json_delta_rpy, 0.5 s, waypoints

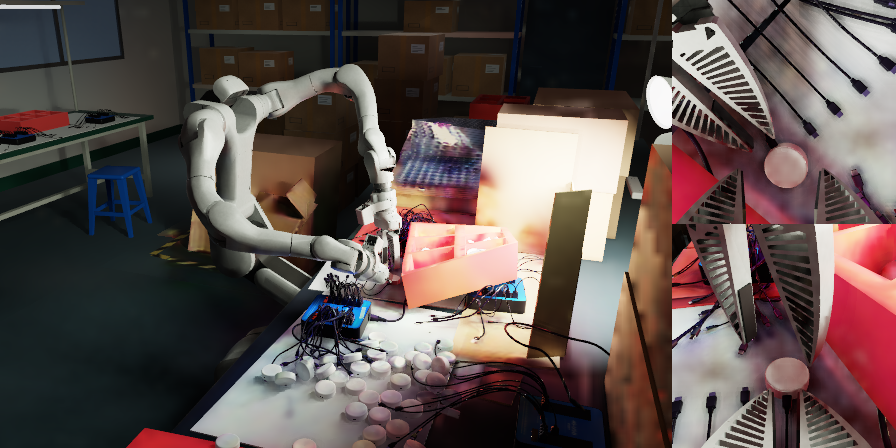R 521 -4 36, 12 83 -55, 99 -15 -2, 19. L 520 45 73, 15 -4 -99, -73 67 -14, 62. Camera 952 -1672 845, -32 88 -34, 94 34 0

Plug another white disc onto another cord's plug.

{"right": {"position": {"x": -12.1, "y": 2.8, "z": -1.7}, "rotation": {"roll": -0.3, "pitch": -0.1, "yaw": 2.2}, "grip": 0.17}, "left": {"position": {"x": -22.1, "y": 8.5, "z": 53.9}, "rotation": {"roll": -0.6, "pitch": 1.2, "yaw": 4.2}, "grip": 0.53}}
